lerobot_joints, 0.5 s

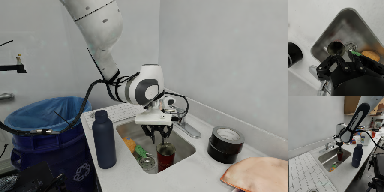R joints 6 29 -6 -123 -6 155 -23, 581 -13 22, 5 -10 -99, -50 86 -11, 39. Camera 173 -342 447, 65 67 -36, 71 -70 -1
{"j1.pos": 6.3, "j2.pos": 29.4, "j3.pos": -6.4, "j4.pos": -122.9, "j5.pos": -6.2, "j6.pos": 155.3, "j7.pos": -23.1, "grip.pos": 44}

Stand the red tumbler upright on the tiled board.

{"j1.pos": 6.6, "j2.pos": 34.2, "j3.pos": -6.2, "j4.pos": -122.0, "j5.pos": -5.9, "j6.pos": 159.1, "j7.pos": -22.3, "grip.pos": 44}
